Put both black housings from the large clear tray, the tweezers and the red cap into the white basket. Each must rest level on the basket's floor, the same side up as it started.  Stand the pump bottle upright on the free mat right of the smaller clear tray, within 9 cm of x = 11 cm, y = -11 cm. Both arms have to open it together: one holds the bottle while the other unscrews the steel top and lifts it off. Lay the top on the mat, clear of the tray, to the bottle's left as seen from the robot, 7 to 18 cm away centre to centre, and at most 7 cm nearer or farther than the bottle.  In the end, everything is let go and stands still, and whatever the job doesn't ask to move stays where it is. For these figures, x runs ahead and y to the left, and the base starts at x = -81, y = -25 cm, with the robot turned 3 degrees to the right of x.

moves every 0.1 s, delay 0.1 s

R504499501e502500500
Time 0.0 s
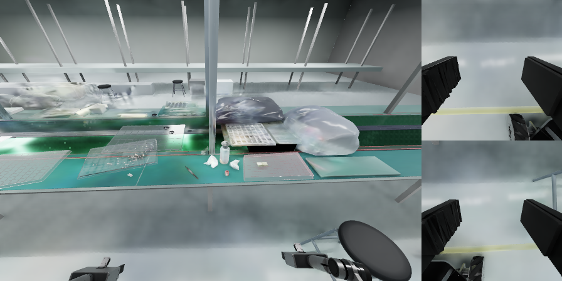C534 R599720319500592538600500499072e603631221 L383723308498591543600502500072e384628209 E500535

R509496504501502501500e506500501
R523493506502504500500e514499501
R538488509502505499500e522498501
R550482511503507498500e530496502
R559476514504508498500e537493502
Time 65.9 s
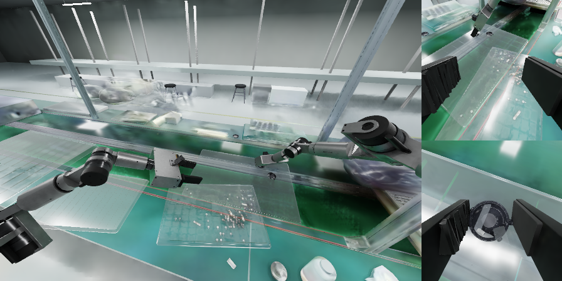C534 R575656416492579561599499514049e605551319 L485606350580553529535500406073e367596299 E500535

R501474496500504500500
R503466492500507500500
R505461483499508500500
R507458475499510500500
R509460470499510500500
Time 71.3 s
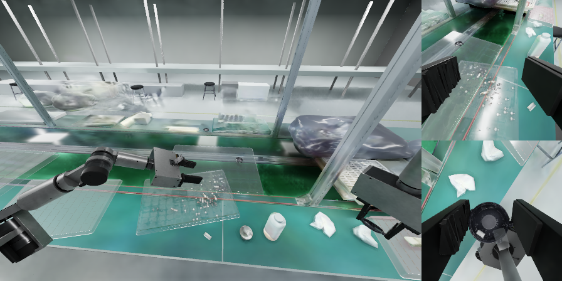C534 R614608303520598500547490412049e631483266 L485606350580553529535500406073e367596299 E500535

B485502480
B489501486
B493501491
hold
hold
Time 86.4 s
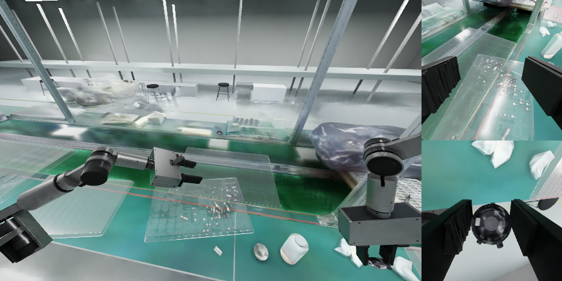C534 R610624288529592474594468492044e620494290 L485606350580553529535500406073e367596299 E500535

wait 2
B496501495
B491501489
B486502484
B483502482
B482502480
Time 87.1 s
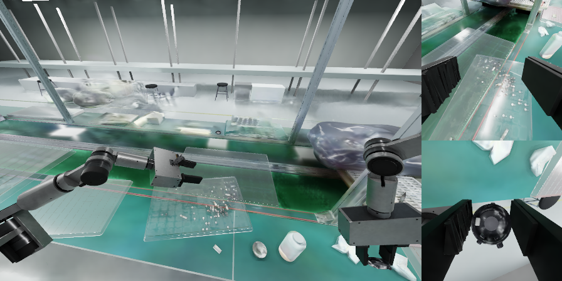C534 R610624288529592474595468492044e620494290 L485606350580553529535500406073e367596299 E500535

B482502480
B482502479
B481502479
B481501480
B481501480
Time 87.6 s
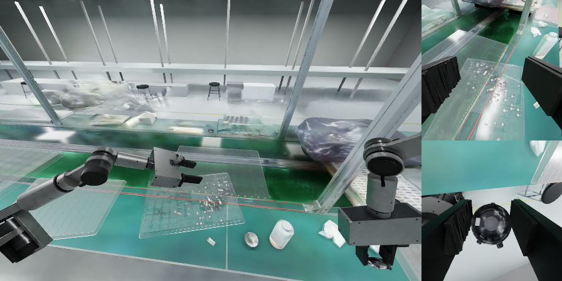C534 R610624288529592474595468492044e620494290 L485606350580553529535500406073e367596299 E500535

B481501480
B482501480
B482502479
B482502479
B487501485
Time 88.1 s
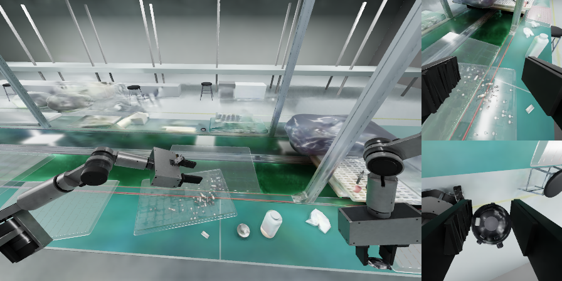C534 R610624288529592474595468492044e620494291 L485606350580553529535500406073e366596299 E500535

B491500491
hold
hold
hold
hold
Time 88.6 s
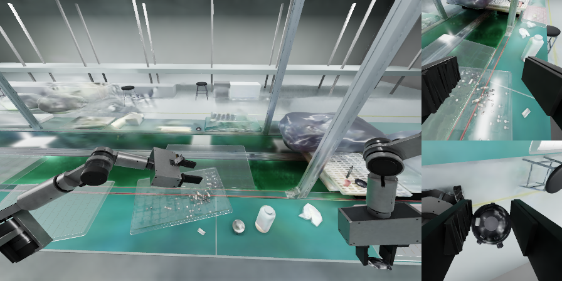C534 R610624288529592474595468492044e621494290 L485606350580553529535500406073e367596299 E500535

hold
R502502514504502501500e505500498
R511507552515505505500e522503492
R529508594526509508500e544508484
R557501620534512508500e558516477
R591493624538514505500e566525471
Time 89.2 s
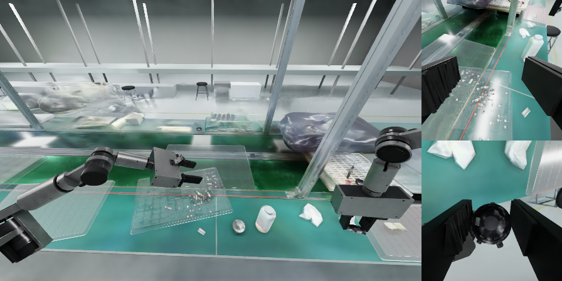C534 R620627318519598500595482475044e633497285 L485606350580553529535500406073e367596299 E500535

R619488605536515500500e564533468
R633490574531513496500e557539467
R627498540523511493500e547540470
R601504515515508493500e534535477
R560505503508505496500e519522486
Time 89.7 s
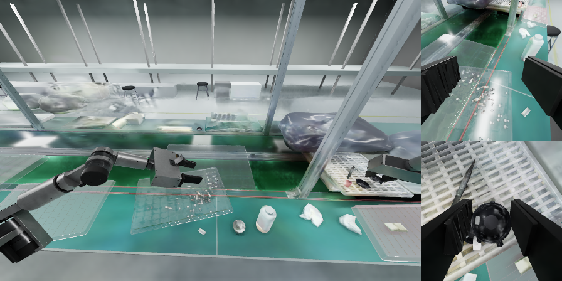C534 R683622361530582549587499450044e662513270 L485606350580553529535500406073e367596299 E500535

R521503499502502499500e507508495
R502501499
hold
hold
hold
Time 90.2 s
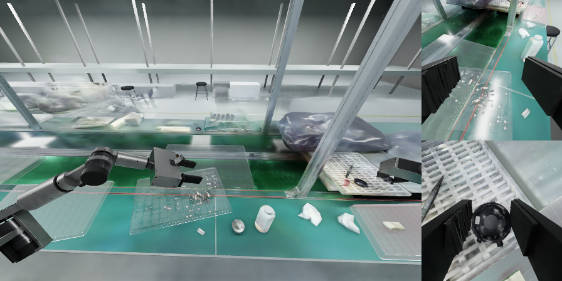C534 R693624361533579552585499448044e667519267 L485606350580553529535500406073e367596299 E500535

hold
R500506500
R501512499
R500514498
R500514497
R501513498500500499500
R501508499500500499521
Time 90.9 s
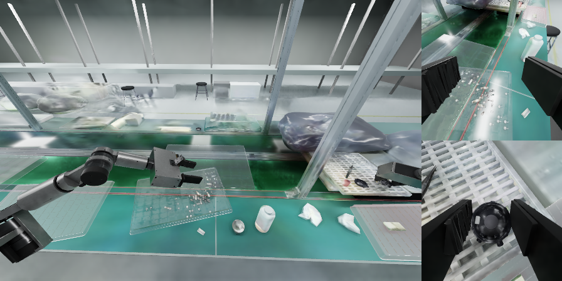C534 R693629361533579552585499448044e667521268 L485606350580553529535500406073e367596299 E500535

R500503499500500500521
hold
hold
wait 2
R500492500
R500484500
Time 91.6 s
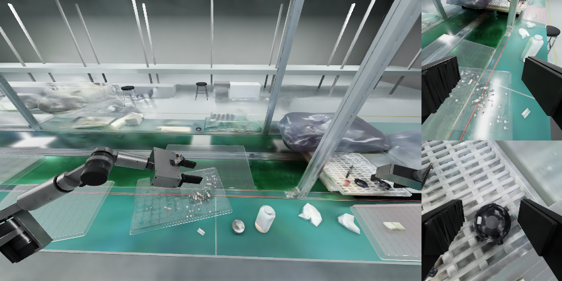C534 R694630360533579552585499448065e667521268 L485606350580553529535500406073e367596299 E500535

R499476501
R499472500
R496468496
R494465492
R491471489
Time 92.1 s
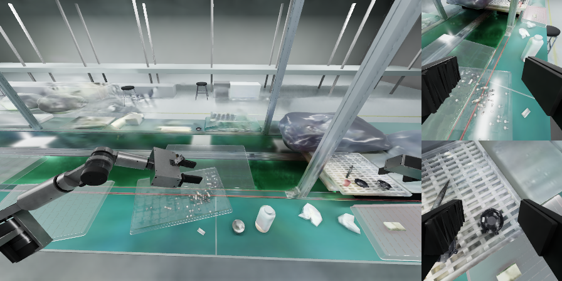C534 R692616358533579552585499447065e665513264 L485606350580553529535500406073e367596299 E500535

R489479486
R493489491
R499496498
hold
hold
